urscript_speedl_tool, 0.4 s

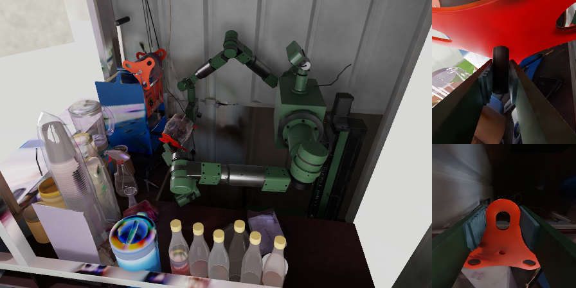R -135 884 1478, 0 100 0, -14 0 -99, 42. L -227 777 1113, -51 -20 84, 43 79 45, 17. Camera 905, 0 56 83, 100 0 0

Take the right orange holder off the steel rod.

speedl(in_tool([0.001, 0.000, 0.000, 0.01, 0.00, 0.00]), a=5) # right
rq_move(77) # right
speedl(in_tool([0.000, 0.000, 0.000, 0.00, 0.00, 0.00]), a=5) # left
rq_move(255) # left
